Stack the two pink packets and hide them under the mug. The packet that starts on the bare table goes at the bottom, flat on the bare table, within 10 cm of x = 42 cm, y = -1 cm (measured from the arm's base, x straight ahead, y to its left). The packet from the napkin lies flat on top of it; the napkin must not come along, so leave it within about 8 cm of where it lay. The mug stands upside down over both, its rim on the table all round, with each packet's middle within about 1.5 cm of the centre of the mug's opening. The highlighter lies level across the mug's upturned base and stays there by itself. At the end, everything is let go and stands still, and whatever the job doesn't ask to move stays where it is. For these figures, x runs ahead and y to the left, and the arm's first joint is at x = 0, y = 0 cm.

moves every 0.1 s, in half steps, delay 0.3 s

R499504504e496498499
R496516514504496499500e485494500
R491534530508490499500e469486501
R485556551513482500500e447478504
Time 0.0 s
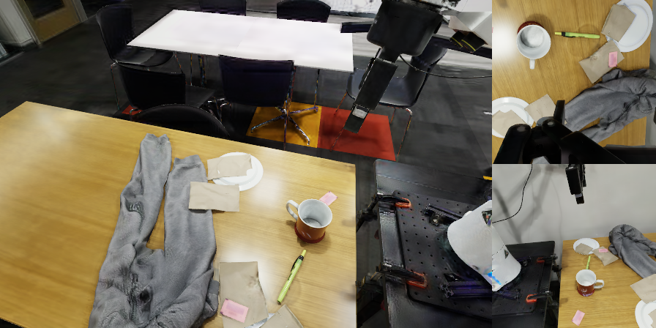C546 R540567335479596482457474414088e666481310

R484580574518474498500e424470505
R485604593522468497500e401464511
R491622604525460494500e382464518
R497638610527454492500e368466527
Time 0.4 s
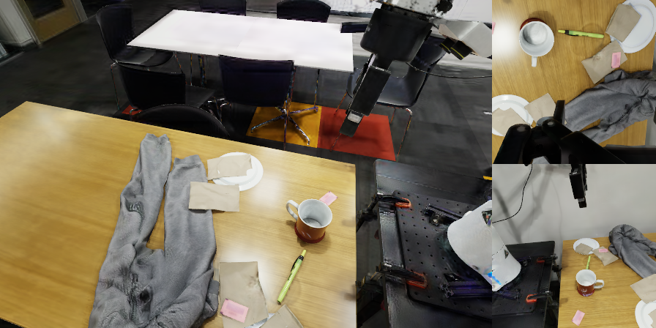C546 R539571338479596483461476411088e663480311

R506648611528448489500e356472537
R516658610526442490500e350480550
R529664604524438488500e347490559
R540668594521434487500e348502571
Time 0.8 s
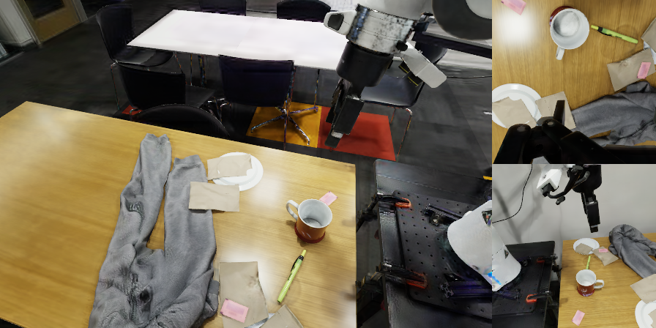C546 R538588351484598490478487403088e648475313

R549666583519432486500e351514581
R556662570515430487500e360524586
R560656557511430488500e370536592
R565646547508434491500e383544594
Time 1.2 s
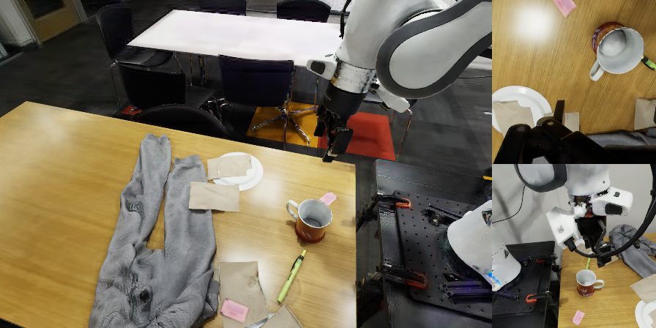C546 R543611365491600498507498400088e628473321

R565634534504438492500e399548593
R561620521503442495500e415552588
R554602510501448497500e431550579
R543582503499454498500e446546568
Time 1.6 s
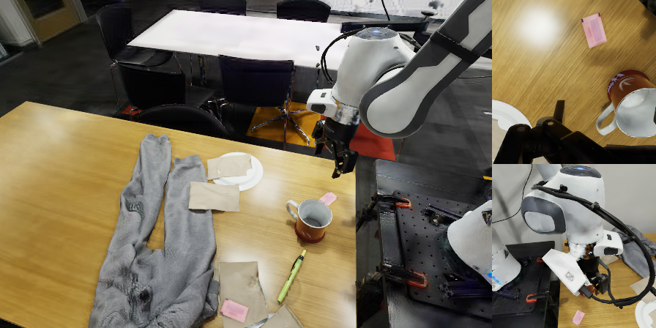C546 R553634373498600501538501408088e610478333

R533562498500464500500e463536554
R519540500501474502500e478526536
R507520502501484504500e490514522
R501506504501490504500
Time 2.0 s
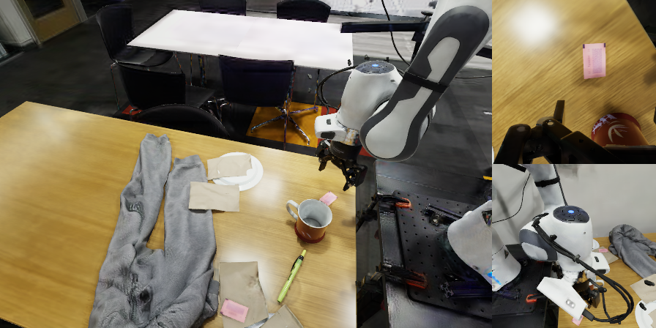C546 R562649374501600500559499420088e599484344

R495498506501494504500
R495494506501496504500
R496494508
R496494508
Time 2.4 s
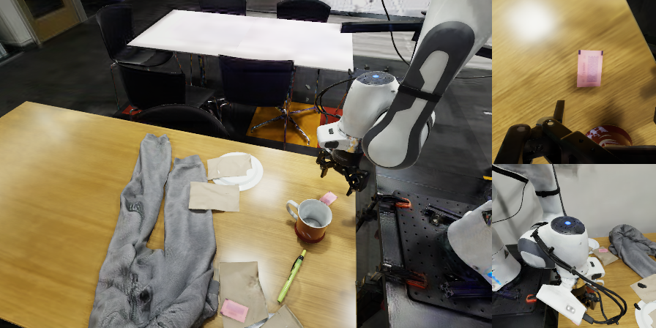C546 R564654373501600499565499424088e596487348

R498494507
R499496504
R498496501
hold
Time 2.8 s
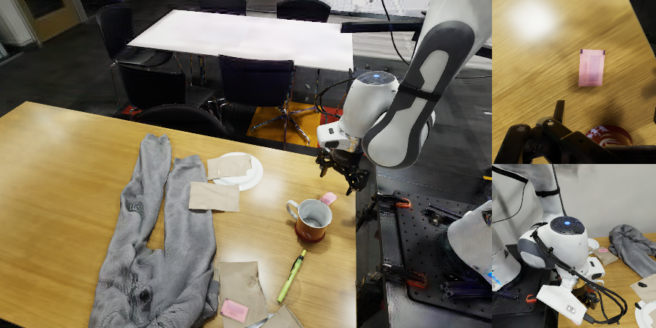C546 R564654374500600500566499425088e596487348

hold
hold
hold
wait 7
R506528506499502498460
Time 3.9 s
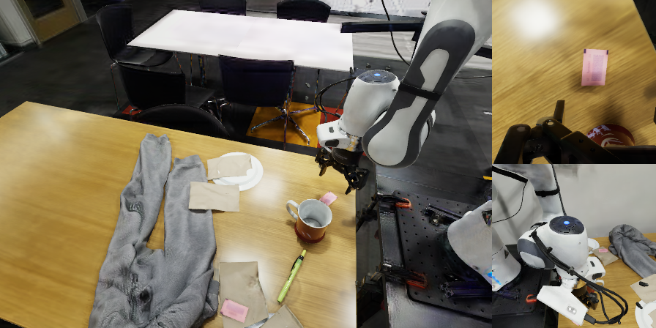C546 R563653374500600500566500425088e597487348

R509556516500506500460
R508558518500506500460
R509578522499508498469
R504586526499508498478
R500586527499506498488
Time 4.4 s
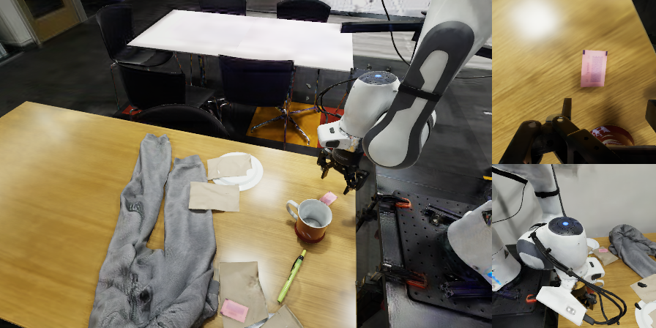C546 R564654374499600500566501425071e596488349

R497580524500506500500
R496572520
R495564518
R494556514
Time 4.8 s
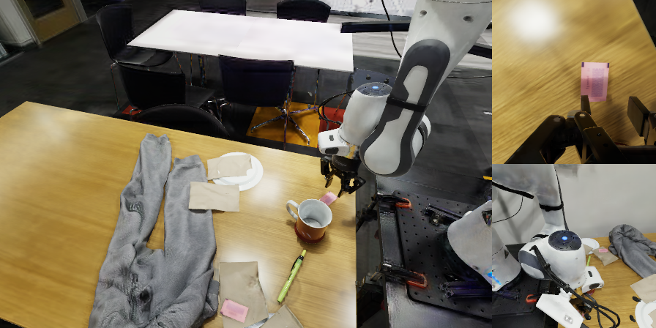C546 R566662376500600500564500423044e591494355

R494546514
R495540512
R495538512
R497536511
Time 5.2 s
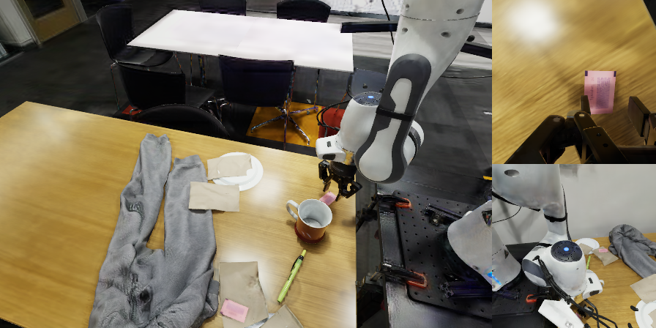C546 R566668377500600500563500423045e587500360

R497534511
R497532511
R497532511
R499530511
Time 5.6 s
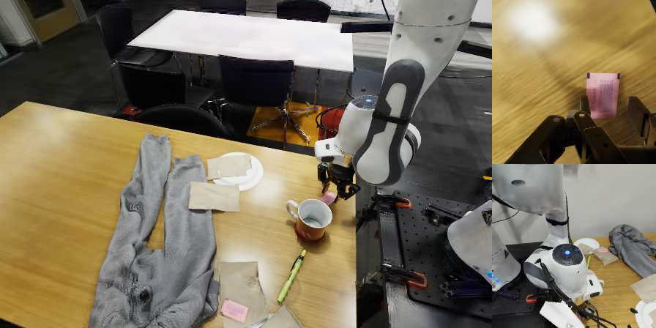C546 R566670377500600500563500423045e586502361

R499530511
R499530511
R499530511
R499530511
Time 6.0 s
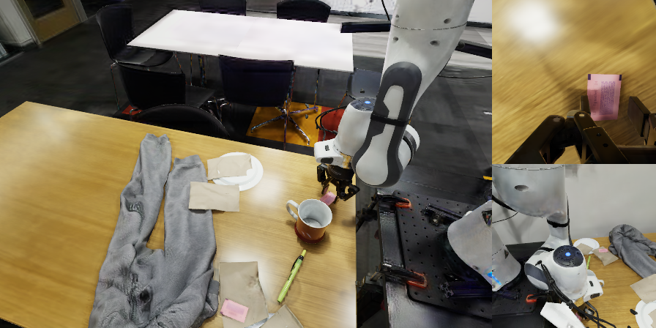C546 R566671377500600500563500423045e585503362

R499528511
R499526511
R499524511
R499522511
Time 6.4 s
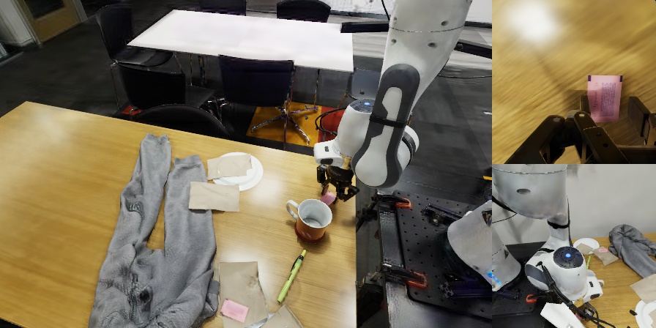C546 R566672377500600500563500422045e585504362

R499520509
R500516506
R499510503
R499510503
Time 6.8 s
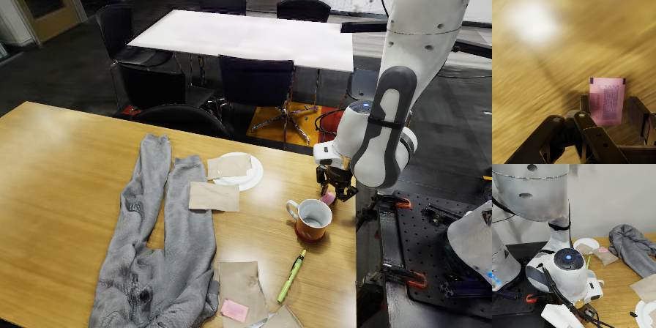C546 R566674378500600500563500422045e584505363

R499510503
R499510503
R499510503
R499510503
R499510503
R499510503
R499510503
R499510503
R499510503500502500460
R499510503500502500460
R499512503500502500460
R499514503499502498468
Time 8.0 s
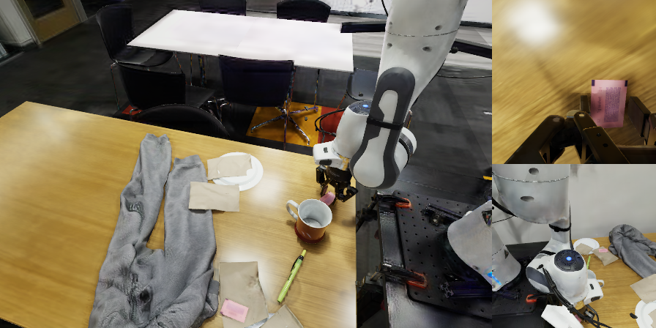C546 R566674378500600500563500422044e584506363

R499514503499502498468
R499514503499502498468
R499514503
R499514503
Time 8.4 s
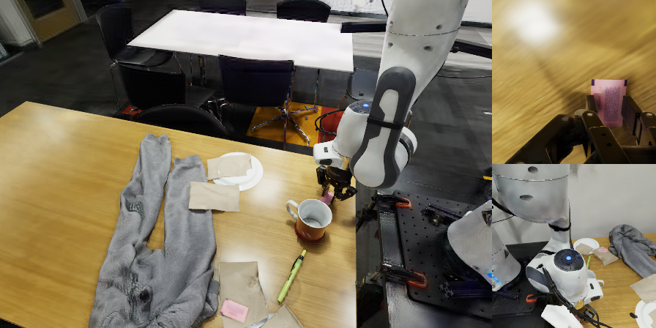C546 R566674378499600500563500422032e584506363

R499514503
R499514503
R498482501
R496450501499506498490
R481408491499514498490
R468368479499520498490
R444346455497526499490
R458370448497520497490
R448374428497524497490
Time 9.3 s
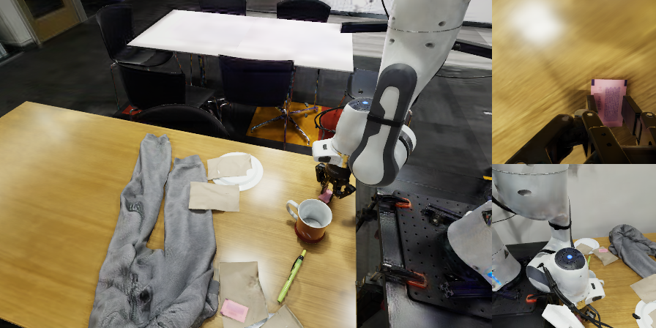C546 R564671380499600501561501420032e585503361

R451400425497524497490
R446416423497526497490
R442426424497526497490
R462444441497520497490
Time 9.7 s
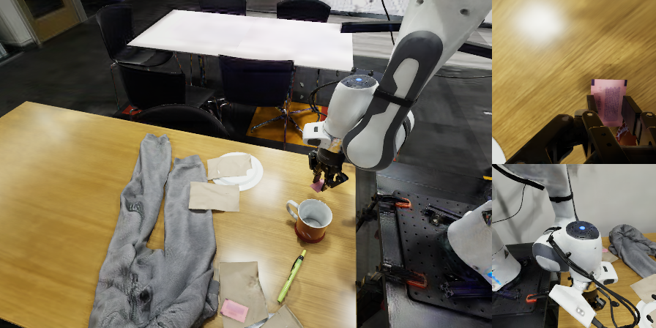C546 R553656377498600501552502415032e591491349

R457454444495522497490
R449462445494524495490
R435466441494526495490
R448470447495520497490
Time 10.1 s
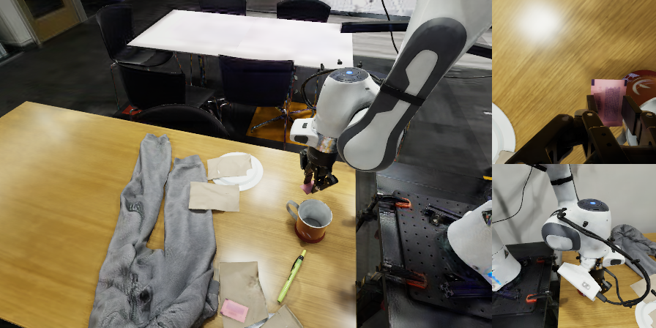C546 R544648369498600502544503410032e592486339

R445480444497520497490
R444492442496522495490
R434502437496526495490
R448504447494520495490
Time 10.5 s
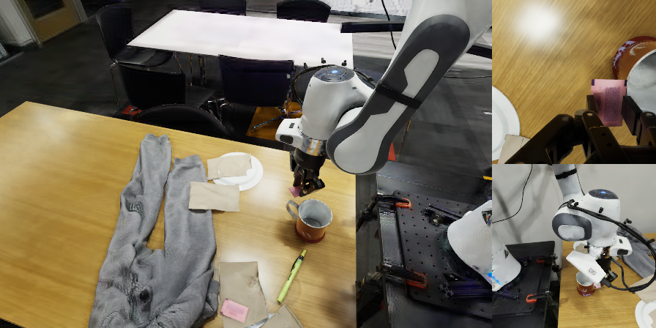C546 R534645363498600502535502406032e590486335

R448520447494520495490
R447532452494522495490
R439542446496524495490
R451534451496520495490
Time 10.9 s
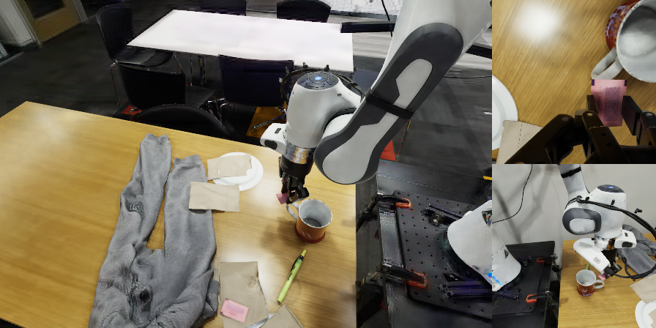C546 R525646357498600502527503404032e586488331

R455548451496518495490
R461558458496518495490
R461566462497520497490
R466556467497516497490
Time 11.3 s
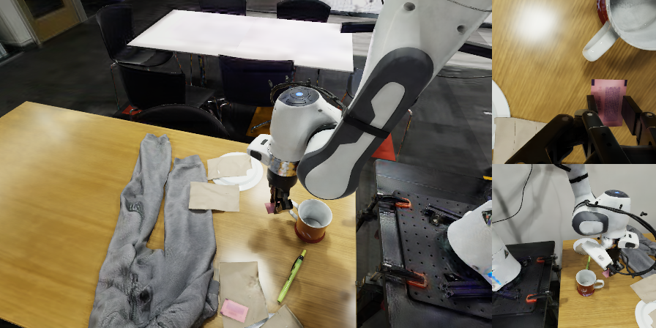C546 R517652353498600502518502402032e579494330

R471554469497514499490
R478548471498512501490
R483542474496512501490
R486536475496510501490
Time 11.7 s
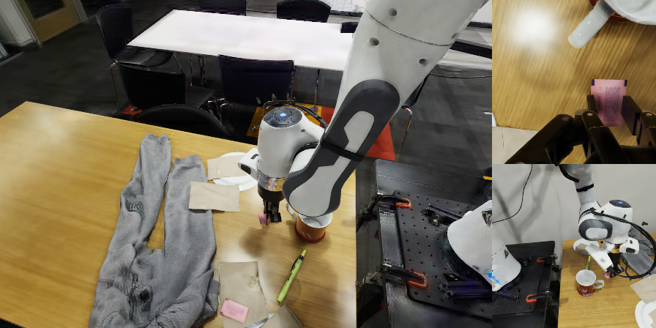C546 R513661350500600501511501401032e571501329

R488522476496508501490
R489514478498508501490
R491510480496508501490
R491508480496508501490
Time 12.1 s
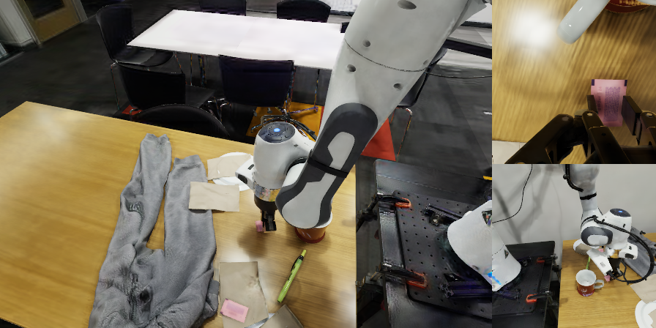C546 R512669349500600501508501400032e566507329

R493506477496506501490
R493506479496506501490
R493504479496506501490
R494502481496506501490
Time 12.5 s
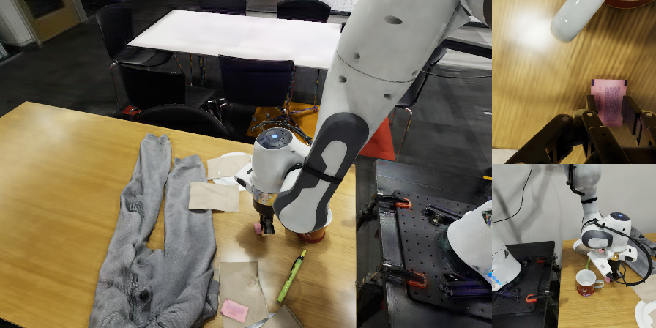C546 R511672349501600501507501400032e564510329

R496500480
R496498480
R496498480
R496498480
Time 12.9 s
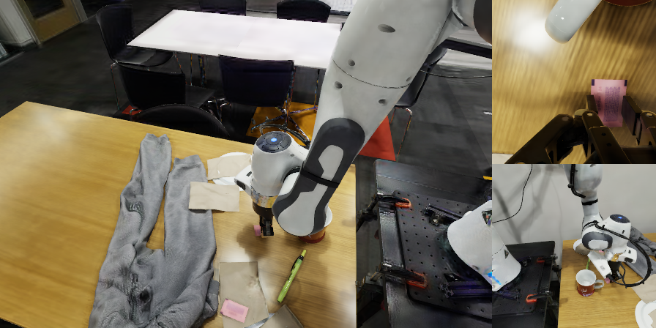C546 R511674349501600501507501400032e563512330

R496498480
R498498482
R500498485
R501498491
R503498495
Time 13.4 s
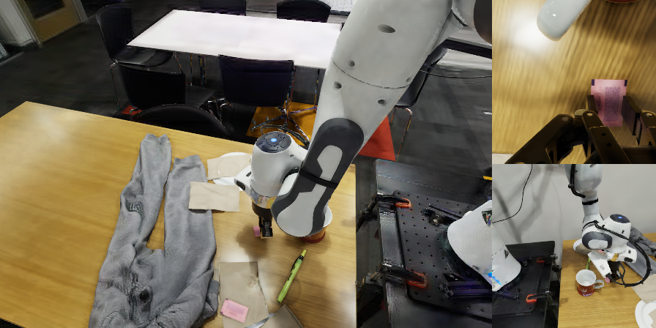C546 R510674348500600501505501400032e563512330

R503498497
R503498497
R504498499
R504498499
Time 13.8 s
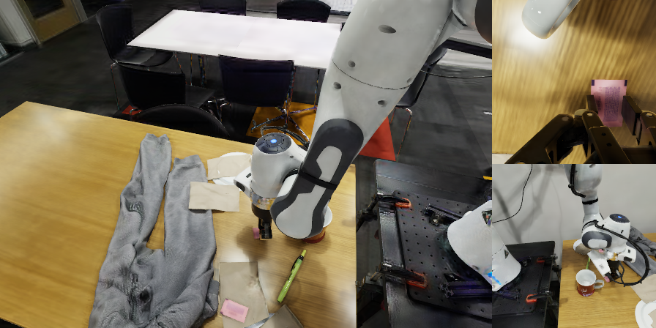C546 R510674346500600500504500400032e563512329

R504498499
R504498501
R504498501
R504498501
R504498501
R504498501500500500514
R504498501500500500512
R504496501500500500512
R503496501500500500506
R492466488500506500500
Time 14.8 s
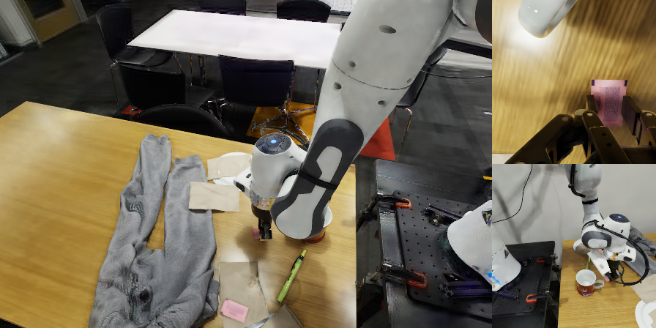C546 R510674346500600500504500400035e563512329

R483440474500512500500
R475428449500516500500
R473426427502518499500
R473432414501520497500
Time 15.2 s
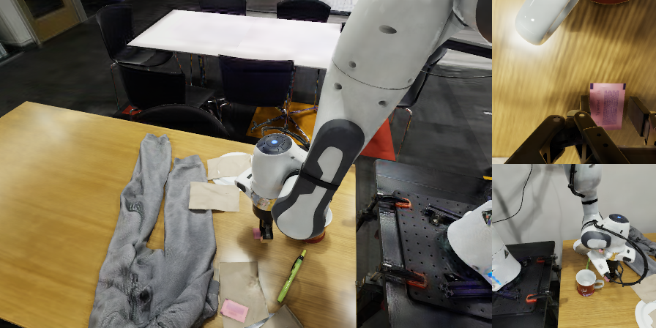C546 R510674346500600500503500400044e563511329

R483448432503516497500
R483458432503516497500
R481464435503516497500
R477466428501518497500
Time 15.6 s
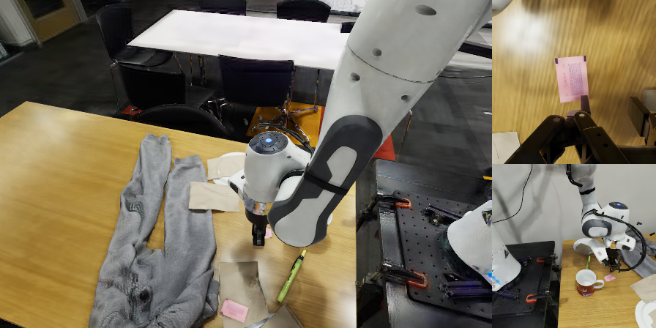C546 R505665336499600499493499400044e566506322

R476470438501514497500
R469472434501516497500
R464472432501516497500
R459474423501518497500
